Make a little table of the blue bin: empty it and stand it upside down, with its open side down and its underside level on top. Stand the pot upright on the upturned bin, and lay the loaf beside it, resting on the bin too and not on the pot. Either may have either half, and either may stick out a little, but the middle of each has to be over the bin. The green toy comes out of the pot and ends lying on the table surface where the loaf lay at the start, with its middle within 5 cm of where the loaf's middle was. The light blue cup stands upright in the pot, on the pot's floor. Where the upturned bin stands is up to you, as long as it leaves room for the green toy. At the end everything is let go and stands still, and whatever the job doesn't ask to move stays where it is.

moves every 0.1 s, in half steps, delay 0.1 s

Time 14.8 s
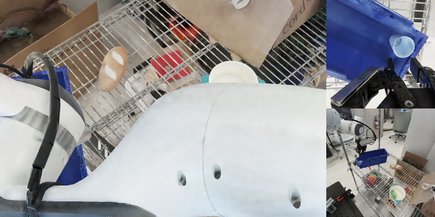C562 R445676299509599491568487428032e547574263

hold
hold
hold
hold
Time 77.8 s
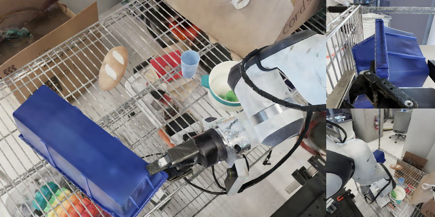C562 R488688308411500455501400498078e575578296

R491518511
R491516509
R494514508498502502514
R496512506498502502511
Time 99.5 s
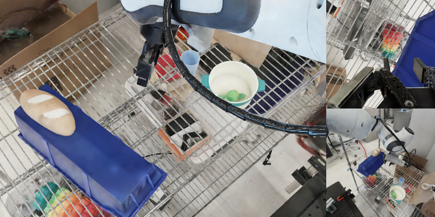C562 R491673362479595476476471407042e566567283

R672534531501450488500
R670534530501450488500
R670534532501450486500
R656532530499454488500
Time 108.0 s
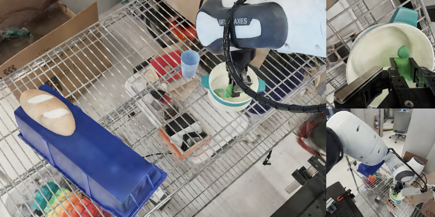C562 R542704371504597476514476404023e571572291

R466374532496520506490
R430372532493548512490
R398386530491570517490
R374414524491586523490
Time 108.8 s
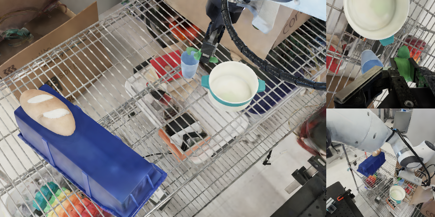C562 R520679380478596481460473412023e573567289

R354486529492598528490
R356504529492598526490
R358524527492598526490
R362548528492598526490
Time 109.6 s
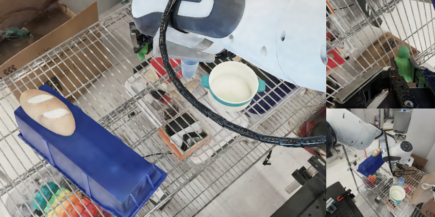C562 R480683387453586517412454491023e559577282

R371606542496586526490
R405616538499560518490
R436620530499534514490
R460600526499514510490
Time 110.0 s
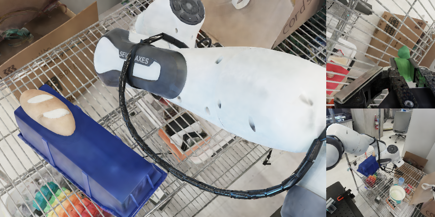C562 R467695389456584532417448521023e551592280

R474576524500506508490
R479552523502502508490
R479540519500500508490
R479528513500500508490
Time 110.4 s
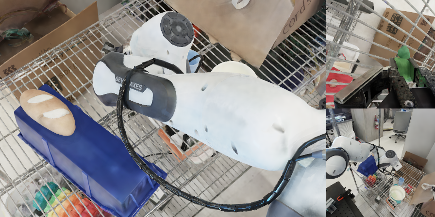C562 R466706391457583534418448524023e550604281

R481522509500500508490
R484518505500500508527
R484514505500500508527
R486514503498500506527
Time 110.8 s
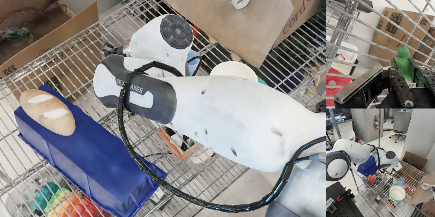C562 R465707392456583535419447524027e550607282

R486514503498498506518
R488514503498498506509
R488508501
R490500501
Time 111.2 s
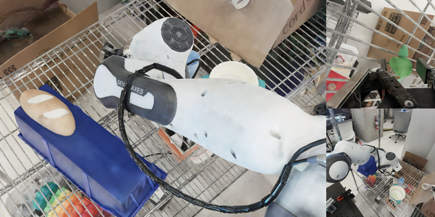C562 R465709392455582535420445525050e550610282

R490496499
R494494498
R498496496
R502498496
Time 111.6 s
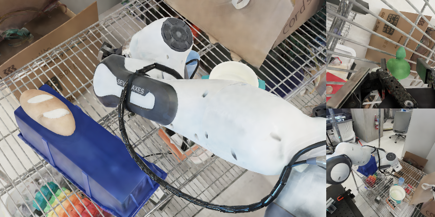C562 R463709393453581534421444525050e551612283

R502500496
R502500496
R502500496
R502500498
R502498498
R502498498
R502498498
R502498498
R502498498
R502498498
R502498498
R502498498
R502500498
R502500498
R502500496
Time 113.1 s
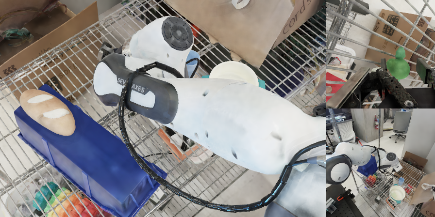C562 R463709393453582534421444524050e551611283

hold
hold
hold
hold
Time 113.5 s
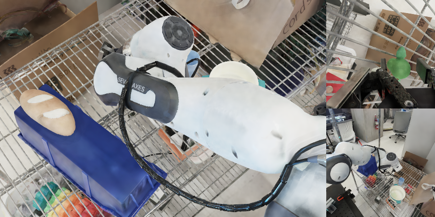C562 R464709392453582534421444525050e551611283

hold
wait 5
R510484497
R519468489
R536426476
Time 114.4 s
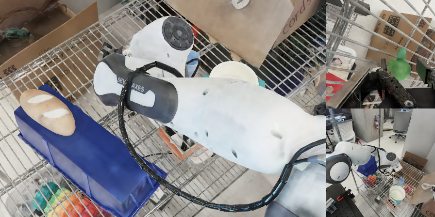C562 R464709392453582533420445524050e551608282

R548390463
R569380452502482494500
R588386443505464486500
R610418439507442476500
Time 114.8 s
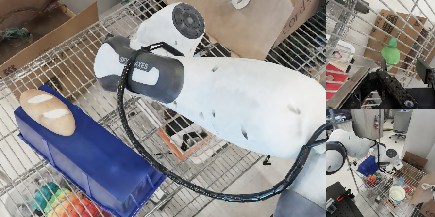C562 R469696390453582533418446518050e551593281

R624448435508428472500
R632470436508420470500
R634478442510416469500
R632478446510412469500
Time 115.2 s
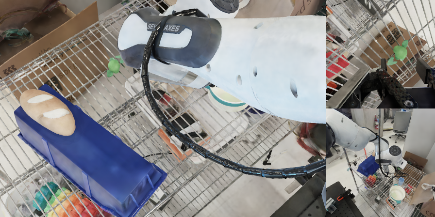C562 R486688381456587520411460480050e559572279

R625476450512412469500
R623474453512412469500
R625474458514414469500
R627474462514414467500
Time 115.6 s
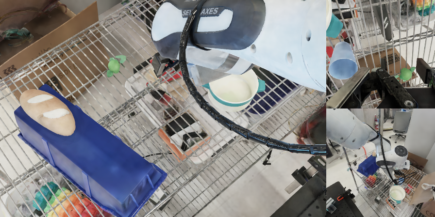C562 R501686374463593508422474443050e565562279

R626472464516414467500
R626472468516414467500
R626472470516414469500
R626470470516414469500
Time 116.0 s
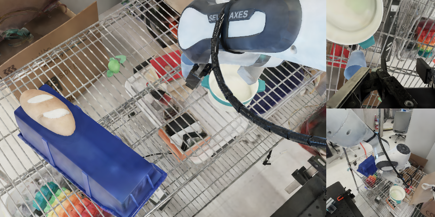C562 R518684367477597501453490413050e571554275

R624470471516416469500
R614470475516422471500
R602470478516430473500
R579472489513446479500
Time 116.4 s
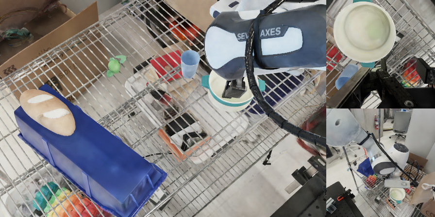C562 R535682360492600500494499400050e576547271

R558476502513460485500
R535480516512478493500
R520482527512490497500
R512486533512498499500
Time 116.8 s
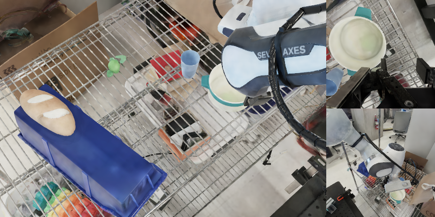C562 R543680355499600500515500401050e579543268

R508486537512500499500
R506486538510502499500
R504486538510502499500
R504488534508504498500
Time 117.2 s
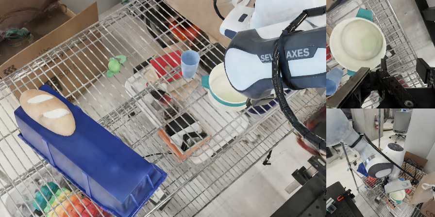C562 R544679355499600502517502402050e580542267

R500490526506502500500
R497496518
R495500510
R496502504
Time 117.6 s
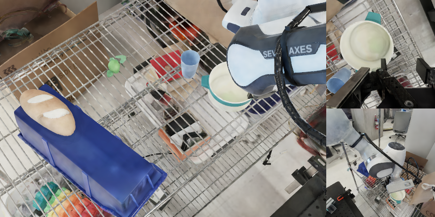C562 R545678359499600505517505402050e580542267

R498504502
R498506500
R500506500
R500506500
R500506500
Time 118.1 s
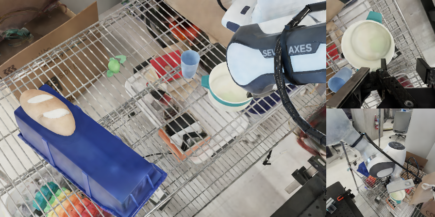C562 R545677359499600505517505402050e580542267

R498504500
hold
hold
hold
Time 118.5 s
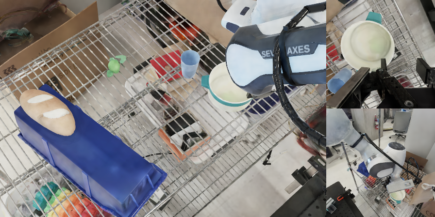C562 R545678359499600505516505401050e580543267

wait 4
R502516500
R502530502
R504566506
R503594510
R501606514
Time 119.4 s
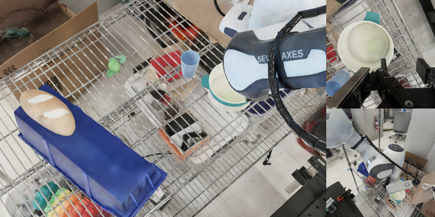C562 R545682359500600504516504401050e578545269

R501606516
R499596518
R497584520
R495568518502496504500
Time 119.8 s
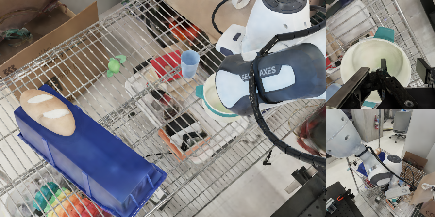C562 R546697359502600504515504401050e573552275

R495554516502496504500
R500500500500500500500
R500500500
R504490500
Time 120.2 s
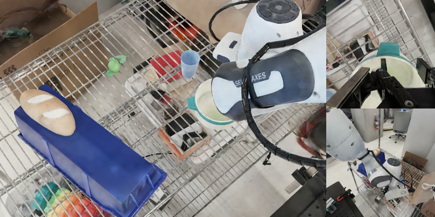C562 R545702359502600503516503401050e571555278

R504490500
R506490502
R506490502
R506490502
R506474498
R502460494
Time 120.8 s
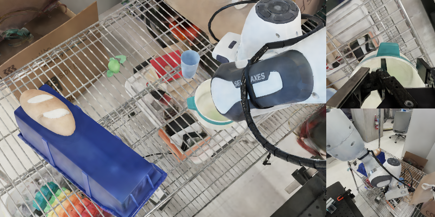C562 R545702359502600504516503401050e571555277

R480452471
R457450443500500504500
R446470429
R449492419500500504500
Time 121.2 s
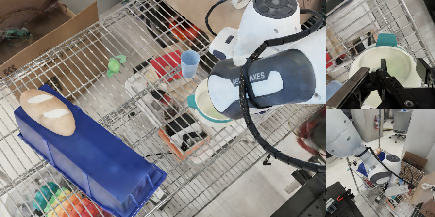C562 R539696357501600505515505401050e571553274

R470520436
R487542457
R499548478
R505552490
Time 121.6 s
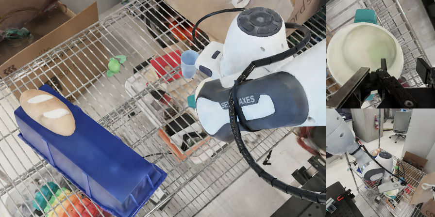C562 R535699350501600505516504401050e569552271

R504540496
R502528498
R498516502500500506460
R494508502500500506460
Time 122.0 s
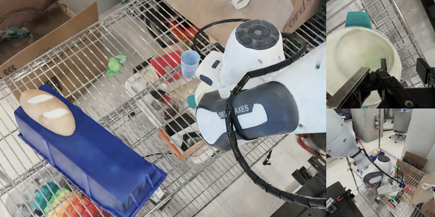C562 R536704349502600505515504401049e567555272

R496504502500498504460
R498504502500498502463
R498502500500498502473
R498502500500498500484
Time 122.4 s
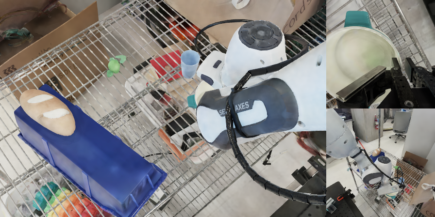C562 R536704349500600505514505401011e568555273

R500502500500498500494
hold
hold
hold
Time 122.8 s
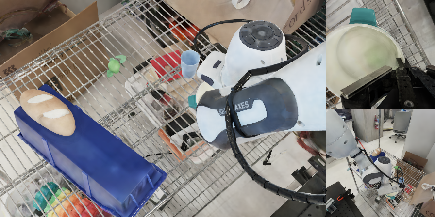C562 R535704349499600505515505401004e568555273

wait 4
R500488500
R500474500
R500464500
R500452498
R502454496
R502458494
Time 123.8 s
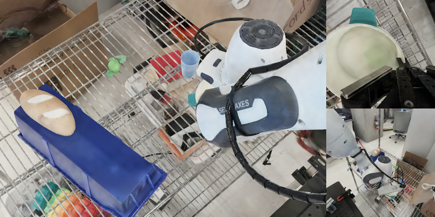C562 R535703350499600506515506401003e568555273

R505466488
R507470486
R507474484
R507474484
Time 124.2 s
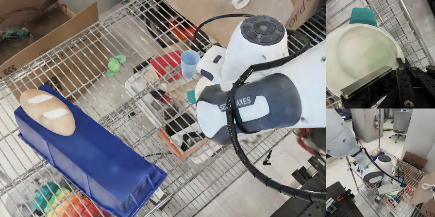C562 R535702351498600506515506401003e569554272

R507476486
R507480488
R506488492
R506496494
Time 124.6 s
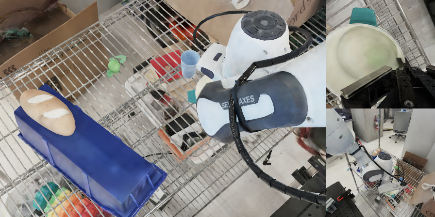C562 R535698349499600505516505401003e569552271

R504502498
R500506500
R498504504
R496504506
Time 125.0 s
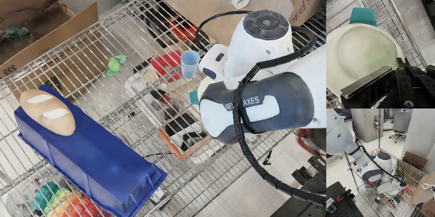C562 R536698348500600504515504401003e570551270

R496504506
R496504506
R496504506
R496504506
R498504506
R498504506
R498504506
R498504506
R498504504
R498504504
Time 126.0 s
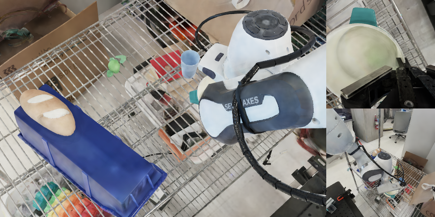C562 R536698348500600504515504401003e570551270

R500504502
hold
hold
hold
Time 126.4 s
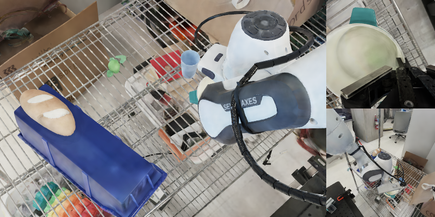C562 R536698349500600505515504401003e570551270

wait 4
R500478498500498500496
R500456498500494500496
R494404494500486500496
R493356488500476500496
R468326462496458500496
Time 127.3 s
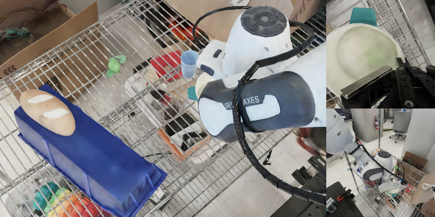C562 R534694351500600507519507402003e571549269

R446314437494442500496
R416342407494422500496
R397374388494408498496
R381412379494400498496
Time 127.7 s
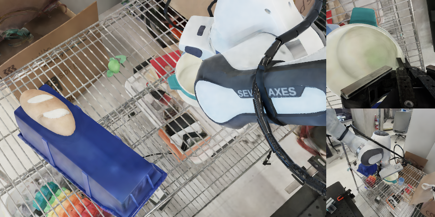C562 R523670346497600508545508411003e579539260

R375436378494396496496
R371448386496394494496
R368450394496394494496
R374466402496398494496
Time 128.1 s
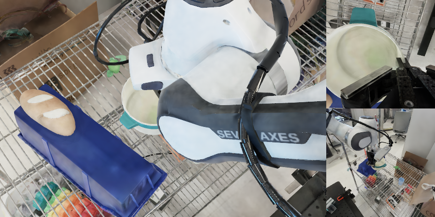C562 R502660328494600505582508443003e580536254

R379484410498402494496
R421528445498430494496
R460568473498456492496
R490576497498476492496
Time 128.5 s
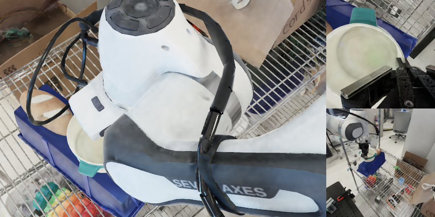C562 R484659314493600502598507483003e575539252

R500568508498486494496
R497550510498492498496
R496534508498494500496
R496518506498494502496
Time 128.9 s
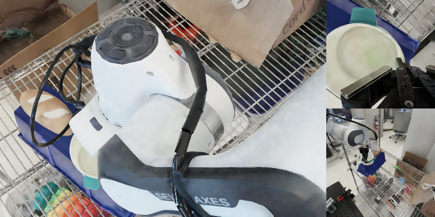C562 R484669314496600502599504487003e571542254

R496508504498494502496
R498502502498494502535
R498498502498494502535
R498498502498494502533
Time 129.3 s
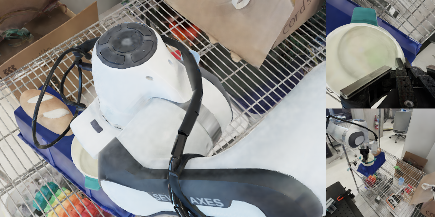C562 R484670315496600503599504487010e570543254

R500500500496494502523
R500500498496496502513
hold
R498502496
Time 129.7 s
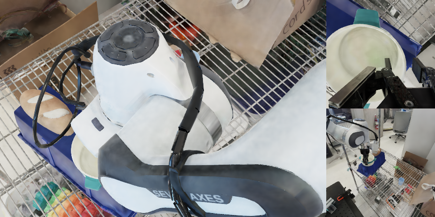C562 R484670315495600502599505489038e570543255

R498502494
R500502496
hold
hold
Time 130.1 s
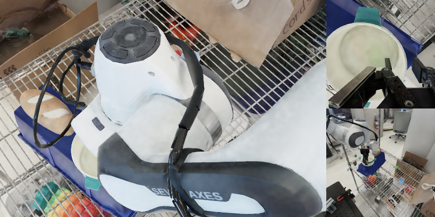C562 R483670315495600501599505489038e570543255

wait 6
R502480498
R502462498
R511420515500502498500
R522384529500504498500
R543408577500510496540
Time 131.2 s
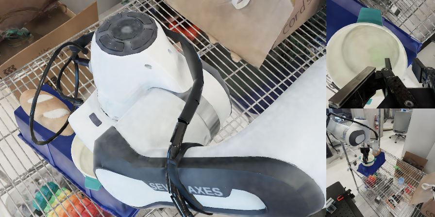C562 R483666316495600500599505489038e571542255

R563448618502514496540
R575500649502516494539
R578538663502516494529
R568556664500516494520
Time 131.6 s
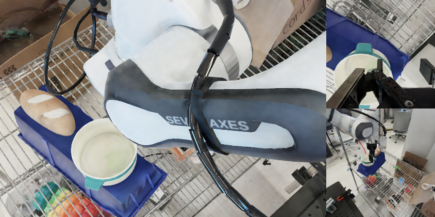C562 R491657331496600500598504482065e574541258

R558564664500518494510
R550562663500518494500
R548560665500516494500
R546556667500516496500
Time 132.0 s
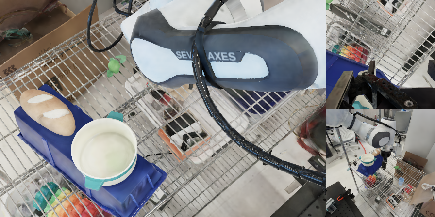C562 R503665355498600500596502473080e571549269

R548556671500516496500
R542552659500516496500
R537548649500514496500
R523538616502510496500
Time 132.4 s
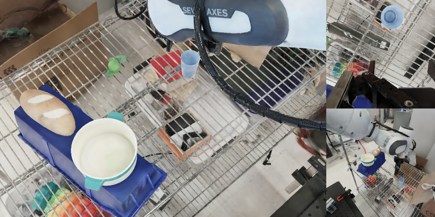C562 R512673378499600499593501465080e569562282

R511528589502506496500
R499514556502504496500
R492504532
R491498517
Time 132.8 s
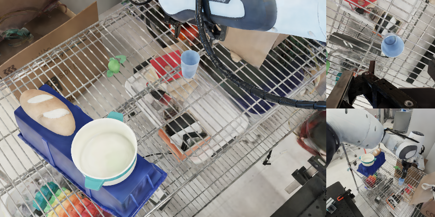C562 R516678389499600499592500461080e569572289

R493494512
R497494510
R500496508
R500498506
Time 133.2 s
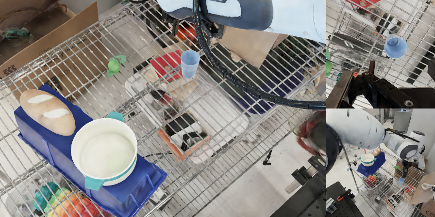C562 R515678391499600499592500461080e569574290

hold
hold
hold
hold
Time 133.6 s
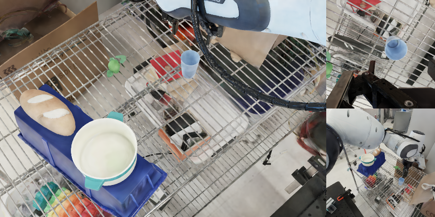C562 R514678391500600500592500461080e568575290

hold
hold
hold
hold
